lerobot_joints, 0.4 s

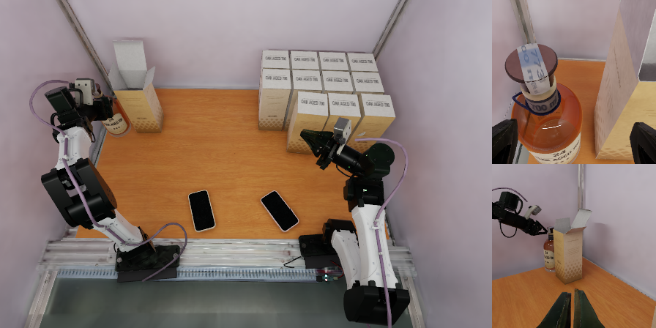R joints -9 35 33 13 -63 11, 219 -191 360, 59 80 9, 80 -60 -1, 3. L joints 24 97 75 -6 24 12, 485 448 245, 90 -3 -44, -4 -100 -1, 70. Camera -183 14 945, 48 -5 -87, -8 -100 2
{"right_j1.pos": -9.3, "right_j2.pos": 34.6, "right_j3.pos": 33.1, "right_j4.pos": 13.1, "right_j5.pos": -62.7, "right_j6.pos": 10.9, "right_grip.pos": 3, "left_j1.pos": 24.4, "left_j2.pos": 97.2, "left_j3.pos": 74.9, "left_j4.pos": -6.2, "left_j5.pos": 23.8, "left_j6.pos": 12.1, "left_grip.pos": 76}

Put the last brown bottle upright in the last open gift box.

{"right_j1.pos": -9.3, "right_j2.pos": 34.6, "right_j3.pos": 33.1, "right_j4.pos": 13.2, "right_j5.pos": -62.7, "right_j6.pos": 10.9, "right_grip.pos": 3, "left_j1.pos": 27.6, "left_j2.pos": 99.0, "left_j3.pos": 78.2, "left_j4.pos": -12.2, "left_j5.pos": 24.7, "left_j6.pos": 14.0, "left_grip.pos": 76}
